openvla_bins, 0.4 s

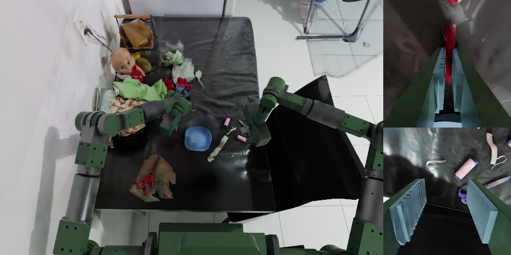R 248 36 1064, 1 42 91, -24 -88 41, 41. L -81 4 1204, 0 43 90, 43 -81 38, 7. Camera 1105, 0 -43 -90

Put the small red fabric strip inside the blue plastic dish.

128 128 128 128 128 128 121 144 123 100 128 126 125 0
